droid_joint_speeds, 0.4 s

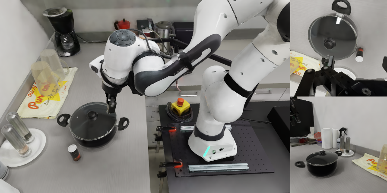R joints -5 -31 5 -156 -16 140 3, 424 -35 353, 25 -20 -95, -13 96 -24, 88. Camera 299 528 929, -3 -72 -70, -100 4 0

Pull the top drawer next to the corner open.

[-0.30, 0.19, -0.17, 0.04, 0.04, 0.07, 0.05, 0.00]
